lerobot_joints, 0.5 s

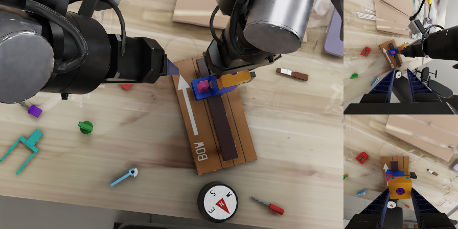R joints -90 -17 75 -73 -82 85 -34, 343 46 137, 1 -1 -100, 34 -94 1, 54. L joints 5 93 3 -130 114 47 63, 292 180 266, 23 -64 -74, -5 -76 65, 37. Camera 126 220 847, 17 -10 -98, 9 -99 12
{"right_j1.pos": -89.7, "right_j2.pos": -16.8, "right_j3.pos": 75.3, "right_j4.pos": -73.2, "right_j5.pos": -81.8, "right_j6.pos": 84.6, "right_j7.pos": -33.5, "right_grip.pos": 52, "left_j1.pos": 5.1, "left_j2.pos": 92.6, "left_j3.pos": 3.2, "left_j4.pos": -130.5, "left_j5.pos": 114.3, "left_j6.pos": 46.7, "left_j7.pos": 62.7, "left_grip.pos": 36}

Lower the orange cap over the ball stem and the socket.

{"right_j1.pos": -88.8, "right_j2.pos": -16.2, "right_j3.pos": 76.1, "right_j4.pos": -72.9, "right_j5.pos": -81.1, "right_j6.pos": 83.7, "right_j7.pos": -33.5, "right_grip.pos": 13, "left_j1.pos": 5.1, "left_j2.pos": 92.6, "left_j3.pos": 3.2, "left_j4.pos": -130.5, "left_j5.pos": 114.3, "left_j6.pos": 46.7, "left_j7.pos": 62.7, "left_grip.pos": 36}
